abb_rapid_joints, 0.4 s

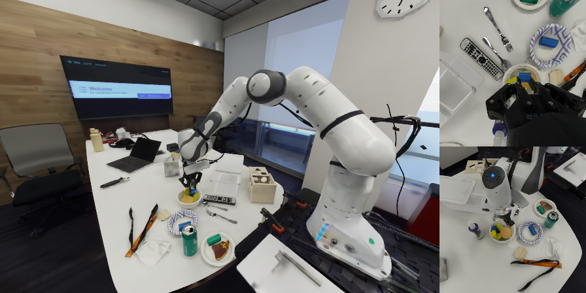R joints 10 49 9 -96 -10 138 29, 609 201 126, -10 -3 -99, 11 99 -4, 29. Camera -32 574 650, 70 -63 -34, -66 -75 2
MoveAbsJ [10.1,49.2,8.6,-96.1,-10.2,138.3,29.3], vmax, fine, tool0;
g_MoveTo 29.2;

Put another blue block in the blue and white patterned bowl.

MoveAbsJ [9.8,48.5,8.9,-96.5,-10.3,138.0,29.2], vmax, fine, tool0;
g_MoveTo 0.0;
